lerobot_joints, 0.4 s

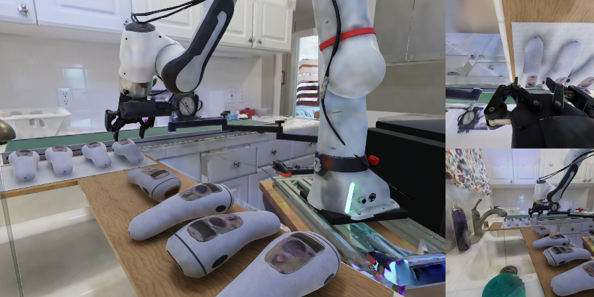R joints -23 12 -1 -129 -52 157 85, 558 -268 84, 23 -45 -86, 89 46 0, 77. Camera 400 591 237, -16 -96 -22, -99 17 0
{"j1.pos": -22.9, "j2.pos": 12.0, "j3.pos": -0.7, "j4.pos": -129.0, "j5.pos": -52.1, "j6.pos": 156.7, "j7.pos": 85.0, "grip.pos": 87}

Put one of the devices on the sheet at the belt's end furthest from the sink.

{"j1.pos": -22.7, "j2.pos": 19.7, "j3.pos": -2.9, "j4.pos": -125.0, "j5.pos": -57.5, "j6.pos": 160.4, "j7.pos": 90.1, "grip.pos": 87}
